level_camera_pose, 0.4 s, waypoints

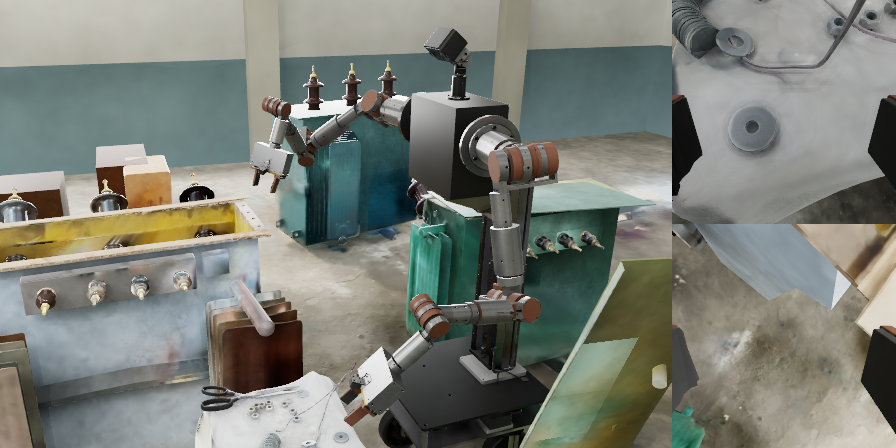R -260 668 2234, -27 95 -11, -84 -18 51, 72. L 31 915 1251, -70 71 -7, -10 0 99, 72. Camera 978, 0 34 94, 100 0 0
R435667809473595489416482551072 L508729563430571493490500599072

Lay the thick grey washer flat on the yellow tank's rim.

R435667808473596489416482551072 L503737556430571493490500599054
